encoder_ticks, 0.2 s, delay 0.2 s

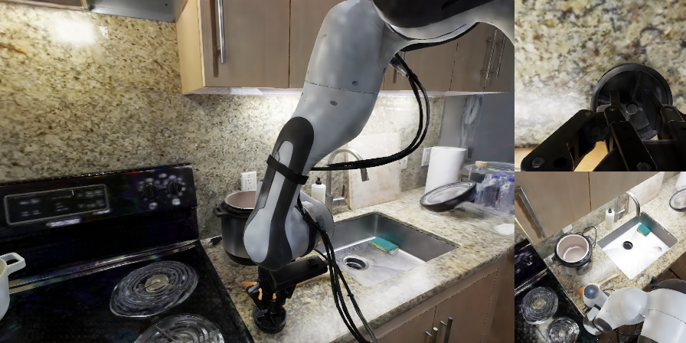R joints 26 28 -4 -137 11 167 11, 454 172 188, 0 0 -100, -3 100 0, 28. Camera 3 423 675, 88 -42 -24, -43 -90 -2
2346,2372,2003,488,2174,3944,2168,28

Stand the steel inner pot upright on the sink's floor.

2361,2318,1985,474,2160,3905,2178,28
